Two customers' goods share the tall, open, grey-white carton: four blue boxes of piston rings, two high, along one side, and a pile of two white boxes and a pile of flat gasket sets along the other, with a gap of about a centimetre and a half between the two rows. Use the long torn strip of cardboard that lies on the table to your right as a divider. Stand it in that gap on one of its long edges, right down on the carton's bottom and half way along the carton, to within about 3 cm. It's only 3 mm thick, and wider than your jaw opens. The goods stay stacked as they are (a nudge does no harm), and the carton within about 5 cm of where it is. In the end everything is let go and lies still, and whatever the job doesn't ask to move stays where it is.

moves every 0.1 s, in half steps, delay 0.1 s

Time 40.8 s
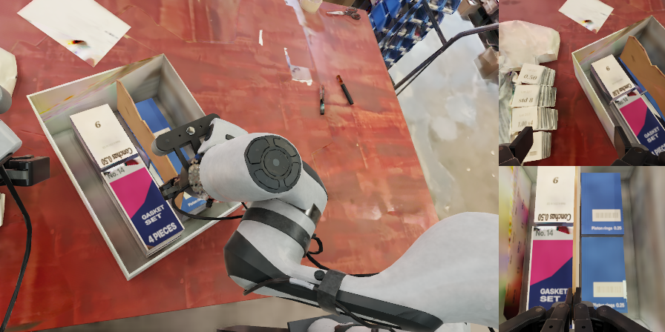C559 R516663315480594528581500559004e619552238 L452619296492586550599501514090e489580148

R500546498
R498554498
R498560498
R501570496
R501574496
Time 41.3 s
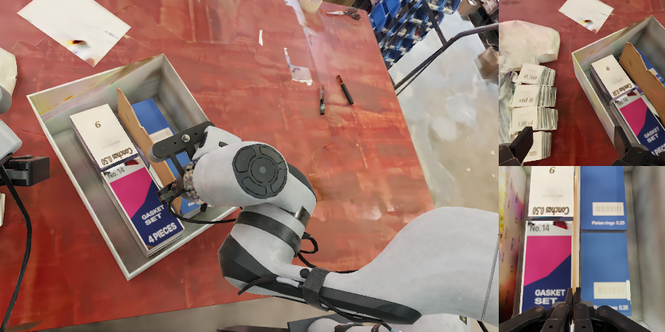C559 R516672315481594528581499559004e614553241 L452619296492586550599501514090e489580148

R501576496499498504496
R500570498
R500558498
R500546498
R500538498
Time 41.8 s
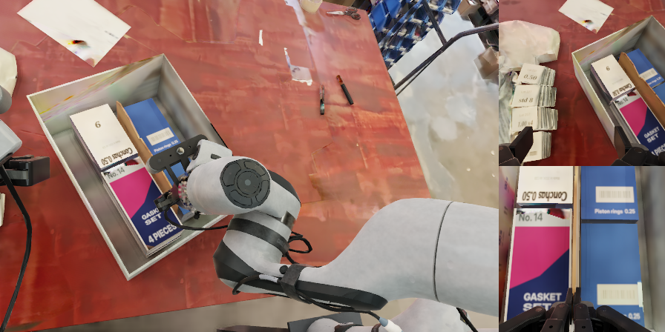C559 R516684315482595527581499559004e608555246 L452619296492586550599501514090e489580148

R502530498
R502526498499500504496
R504518499
R504516501
R502516500
